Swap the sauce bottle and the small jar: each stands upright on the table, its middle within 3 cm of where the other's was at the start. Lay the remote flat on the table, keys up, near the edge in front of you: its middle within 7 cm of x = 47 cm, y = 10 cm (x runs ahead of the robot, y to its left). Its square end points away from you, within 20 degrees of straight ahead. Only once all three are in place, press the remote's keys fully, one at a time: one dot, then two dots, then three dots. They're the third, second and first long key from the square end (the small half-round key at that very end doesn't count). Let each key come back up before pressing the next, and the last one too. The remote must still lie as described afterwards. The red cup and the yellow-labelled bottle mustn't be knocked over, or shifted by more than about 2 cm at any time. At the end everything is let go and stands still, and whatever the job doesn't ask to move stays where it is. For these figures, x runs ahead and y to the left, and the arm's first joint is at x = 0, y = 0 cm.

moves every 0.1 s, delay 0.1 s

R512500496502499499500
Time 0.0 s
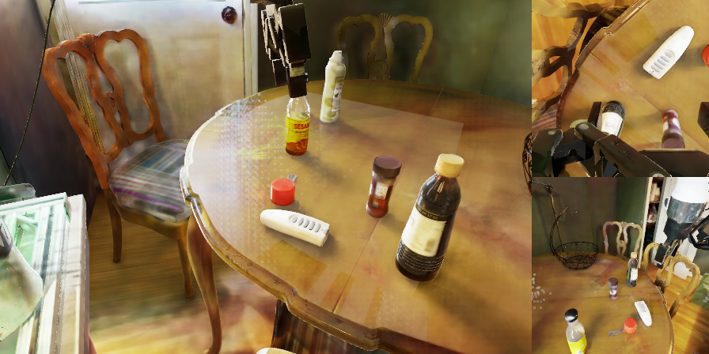C533 R511547366516598484485518597088e403438327

R524500492503497498500
R544500485506494496500
R560500479507492495500
R573501475509491494500
R580501474509490494500
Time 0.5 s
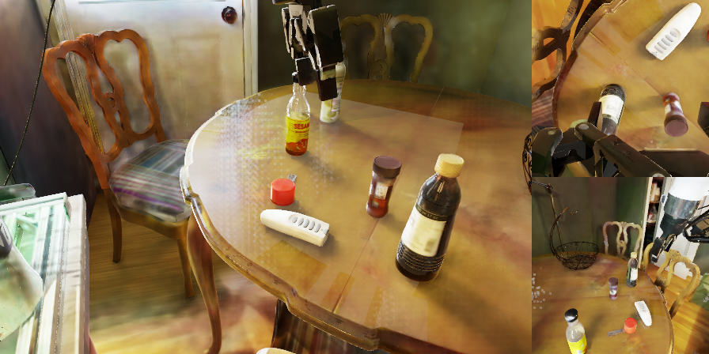C533 R525546362522597493480512597088e409437326

R581503475510489494500
R581503477510489494500
R573509481509490495500
R566513485507491496500
R549520493505493497500
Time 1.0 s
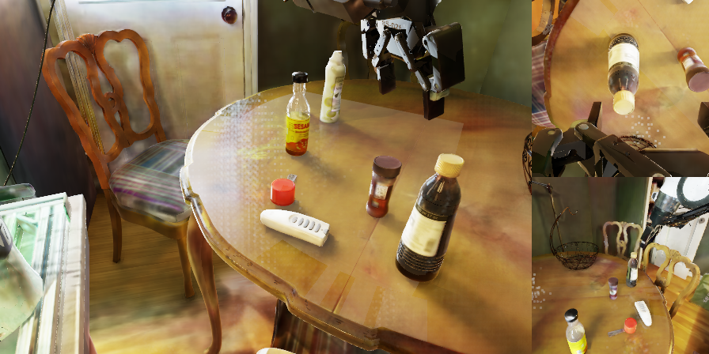C533 R554548352530595509469501595088e427439327

R535524499503495498500
R521519501501497499500
R512511501
R507503501
R504499500
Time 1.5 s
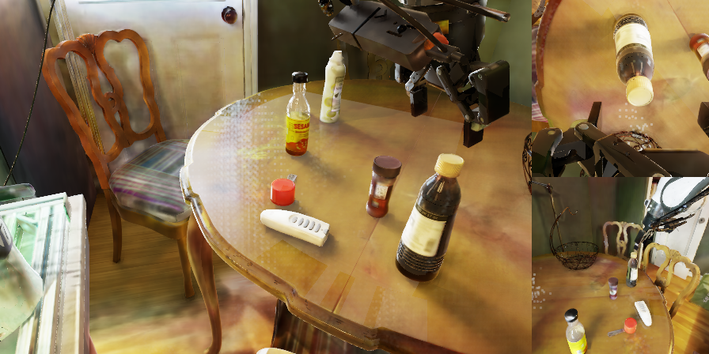C533 R560554352530595510466501594088e436441329

R503498500
hold
hold
hold
hold
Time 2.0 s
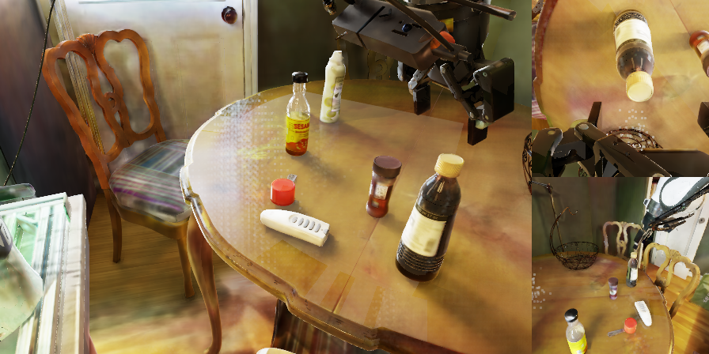C533 R561553352531595511465500594088e437441329

hold
hold
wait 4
R503512502
R508524503
R511536504
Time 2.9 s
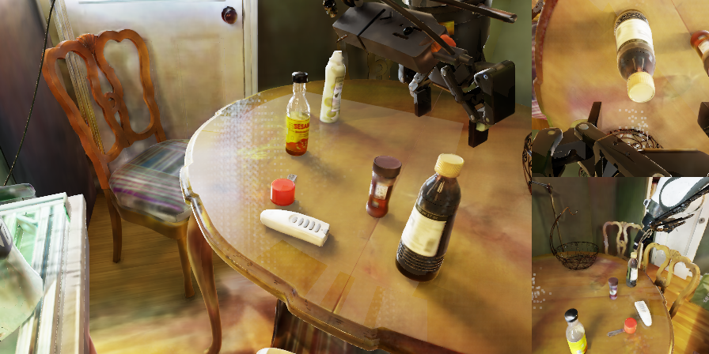C533 R561555352531594511465500594088e439442330

R514543504
R514537504
R514529503
R511516503
R508506502
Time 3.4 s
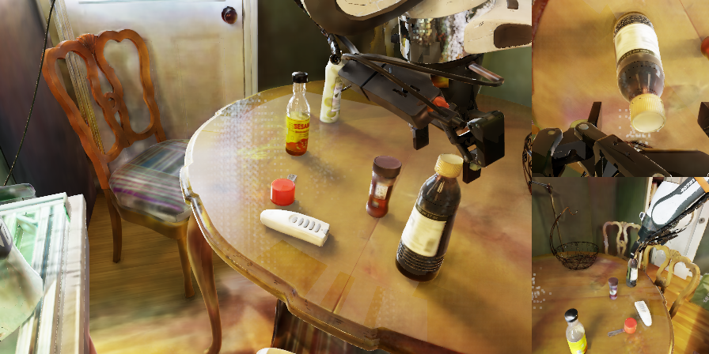C533 R565568353530595511466500594088e447446332

R505500502
R503497501
R501497501
hold
hold
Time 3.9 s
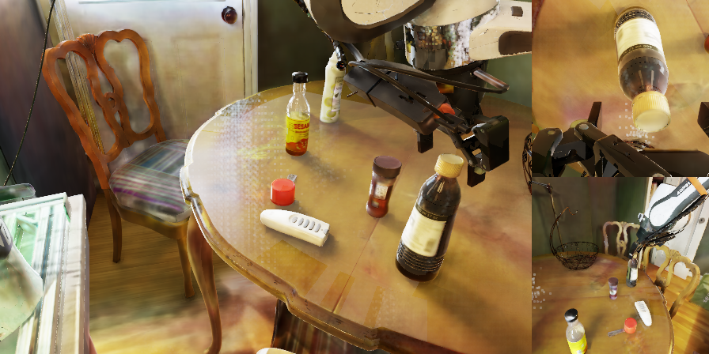C533 R566568354531594511466500594088e449447332

hold
hold
R499500500500500500460
R499501500500500500460
R499501500500500500460
R499501500500500500460
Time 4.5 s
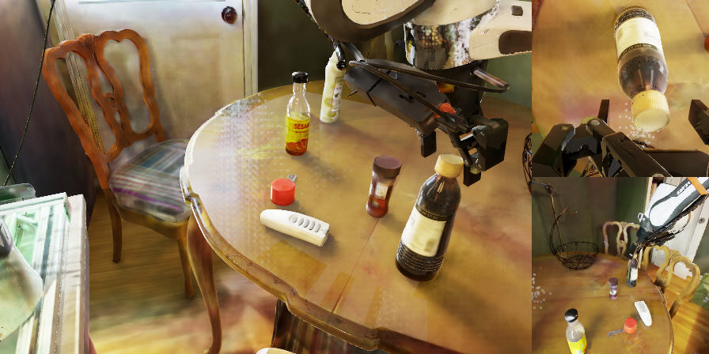C533 R566568354531594511465500594065e449447332

R499501500500500500460
R499501500500500500460
R499501500500500500460
R499501499500500500465
R499501500500500500467
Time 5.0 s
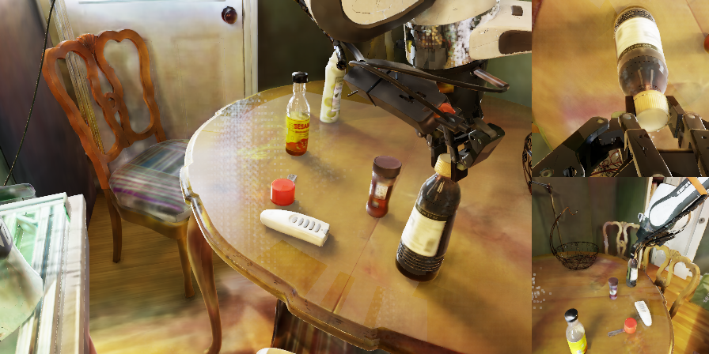C533 R566568354531594511465500594034e449447332

R499501500500500500467
R499491500500500500467
R499482500
R499476500
R499470500
R500471499
R501473499
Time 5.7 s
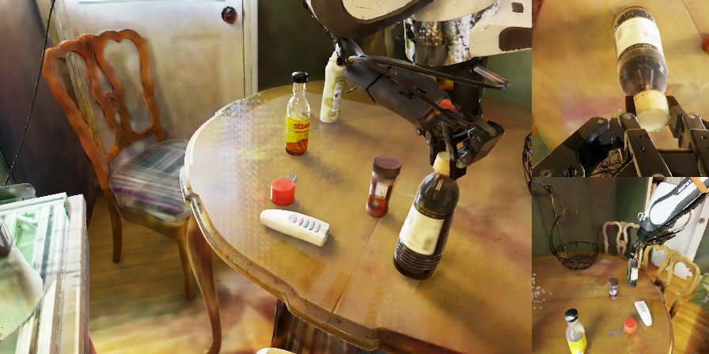C533 R565567354530595511465500594033e448446332

R502477499
R502481499
R502482499
R502482498
R502484498
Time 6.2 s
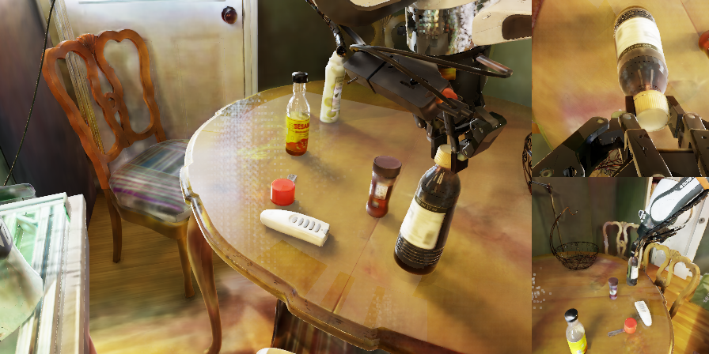C533 R565564354530595512465500594033e446445331

R502488498
R501494498
hold
R500502500
R500503501
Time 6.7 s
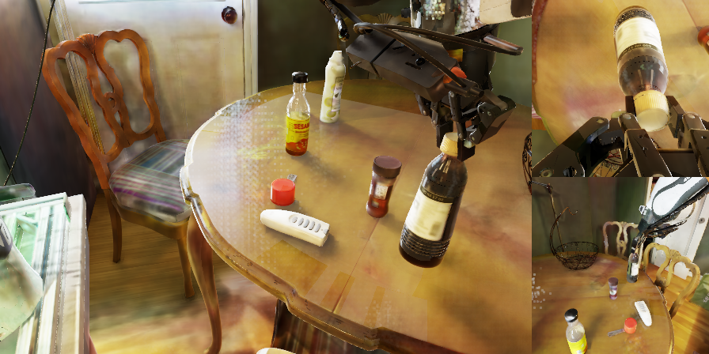C533 R566560354531594511465500594033e444444331

R501503501
R501503501
R501503501
R501503501
R501503501
R501502501
R501501501
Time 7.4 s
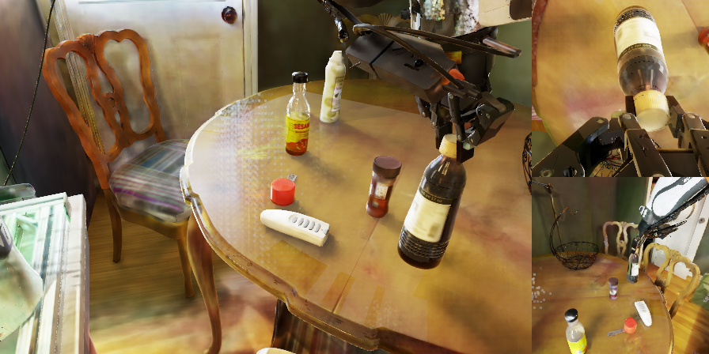C533 R565561354531595511465500594033e444445331

R502500501
R502499501
R509499509
R516499517
R529500530
R538501541
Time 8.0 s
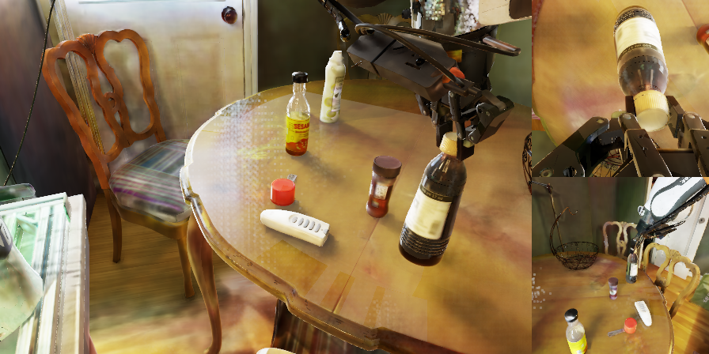C533 R568560357531594511465501594033e447446332

R545503548
R549504551
R548505546
R545505540
R535508528
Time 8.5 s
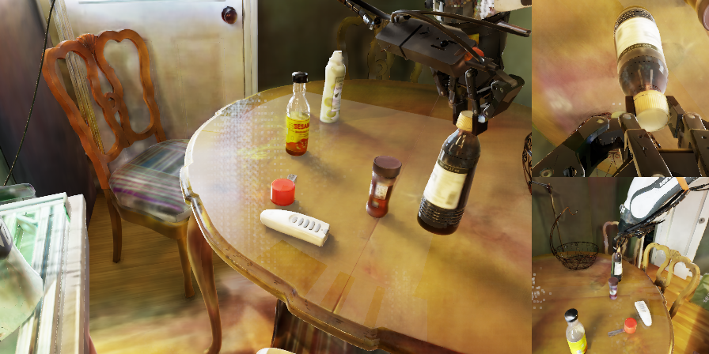C533 R582560375532594512465500594033e457453338

R527510520
R517515510
R510518504
R505519501
R503518500
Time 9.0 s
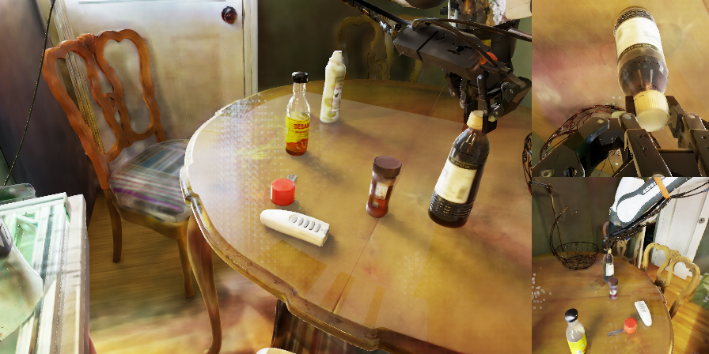C533 R588565380531594511465500594033e463459342

R502514500
R503511500
R503506500
R504503500
R504502500
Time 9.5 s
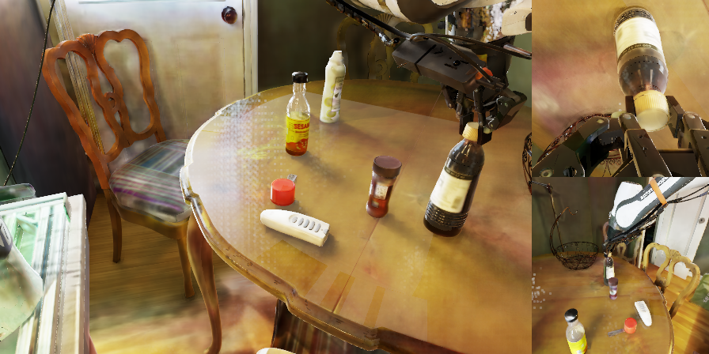C533 R588568380530595511465500594033e465460342

R504502500
R503502500
R503502500
R503502500
R502502500
R501502500
R501502499
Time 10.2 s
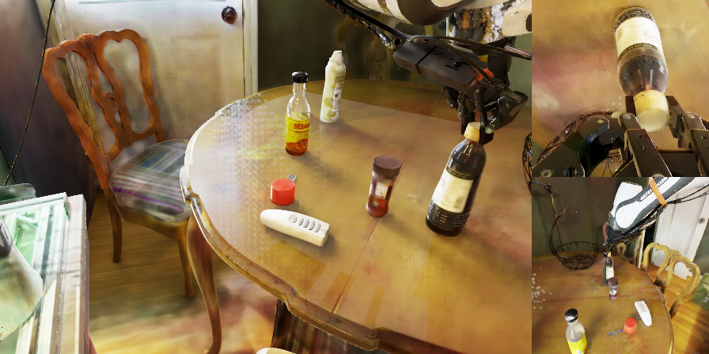C533 R589568380531594511465501594033e465461342

hold
hold
hold
hold
hold
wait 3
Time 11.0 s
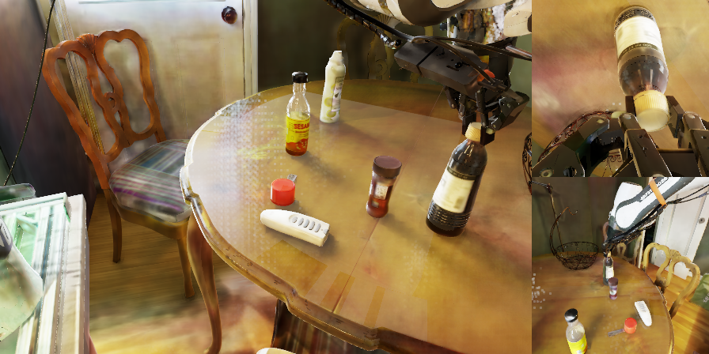C533 R589568380531594511466500594033e466461342

R499500500500499500540
R499499500500499501540
R495489499500499501540
R489480497500499501540
R474476499499499502537
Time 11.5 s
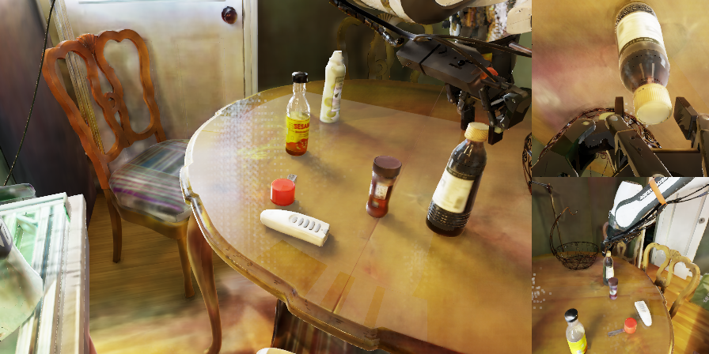C533 R591566380533594512466500594061e465460342

R460475501499499503528
R439491507499500506518
R423508511498500508509
R413524515497500508500
R411533517497500508500
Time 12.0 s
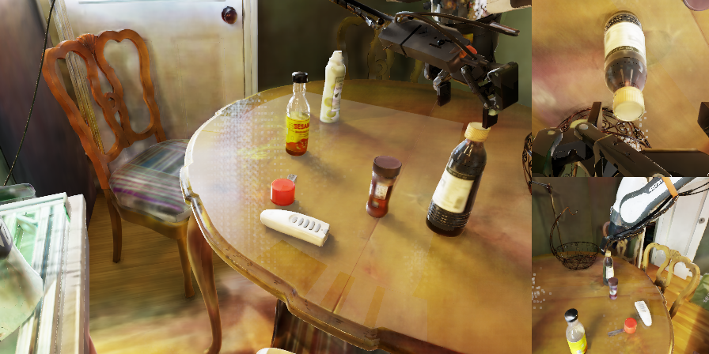C533 R578564384530595511465500594088e459455341

R421536514498501506500
R432536511498501505500
R453533504499501503500
R470529500
R483518496
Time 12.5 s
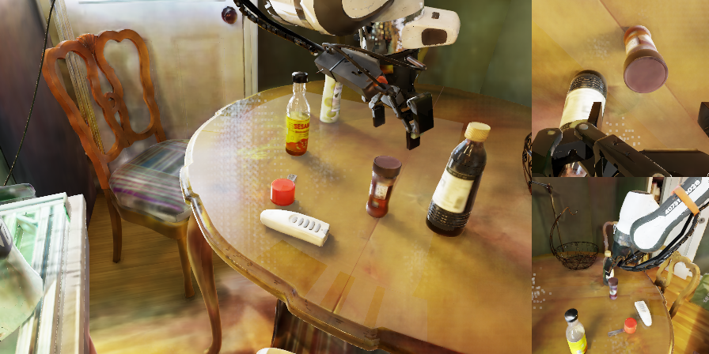C533 R559578391525596510464500593088e454452343

R489511495
R491505496
R492503496
R492502496
R492502496
R492502496
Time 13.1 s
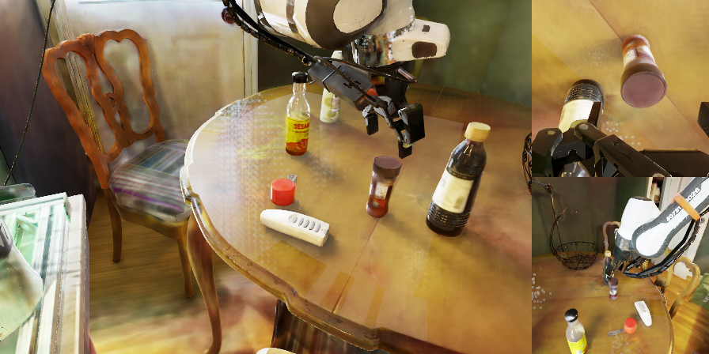C533 R558580390525596510465500594088e455453344

R493500497
R495499498
R497497499
R498496499
R499496499
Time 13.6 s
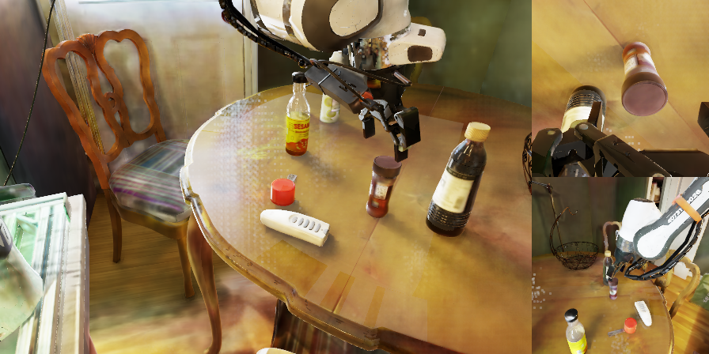C533 R556581390524597509465500594088e454452344

R499498500
hold
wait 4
R503510501
R505520502
R508529504
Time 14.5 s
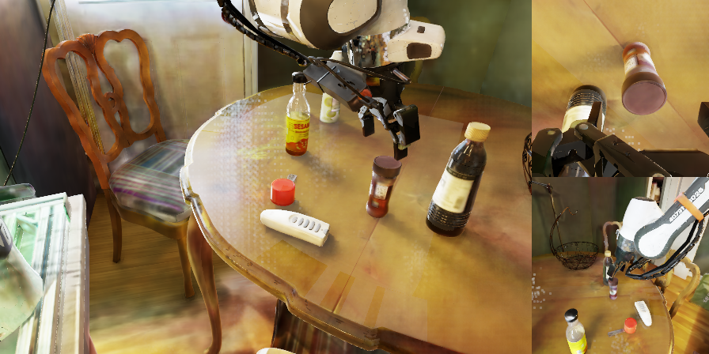C533 R555581389524597509465500594088e455453344

R512536505
R513533506
R515528506
R515519506
R513511505
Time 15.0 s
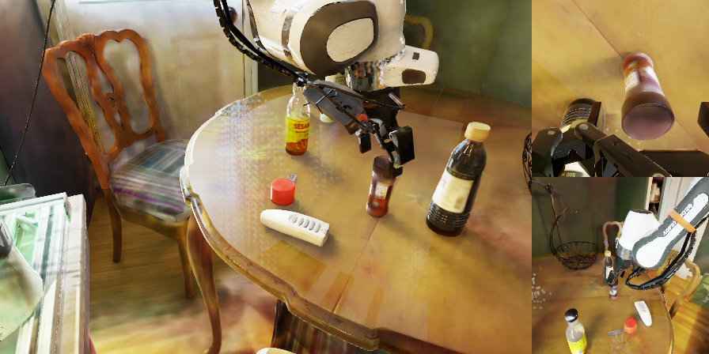C533 R556590390524597509465500594088e459456346

R512506504
R510504504
R510504503
R509505503
R508505502
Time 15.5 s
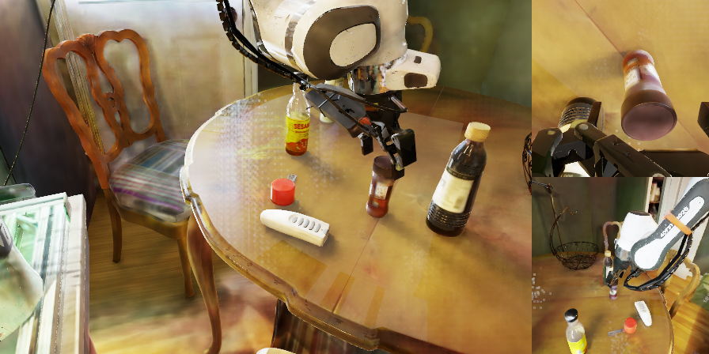C533 R557591391524597509465500594088e460458347

R506505501
R504503501
R502501500
hold
hold
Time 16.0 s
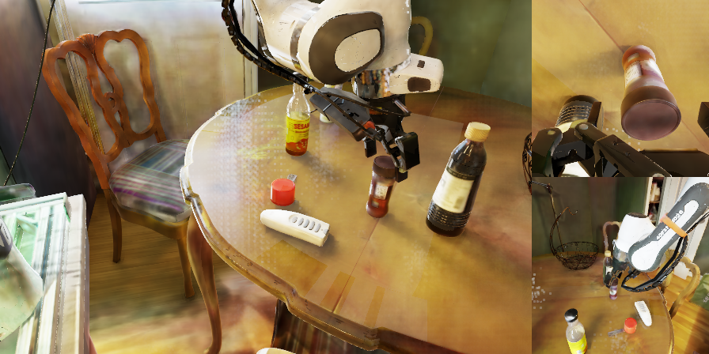C533 R559592391524597509465500594088e462459348

R499499499
R498499499
R498499499
R498499499
R498499499
R498499499
R498499499
R498499499500500501460
R498500499500500501460
R498500500500500501460
R498500500500500501460
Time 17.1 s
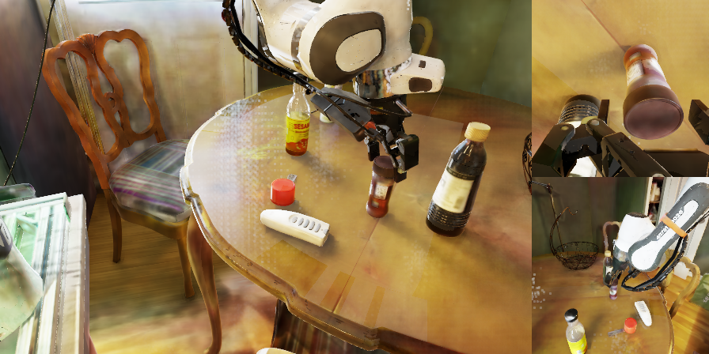C533 R560592391525597509465500594065e462459348

R497500501500500501460
R497500500500500501460
R498500500500500501460
R498500500500500501460
R498489499500500501460
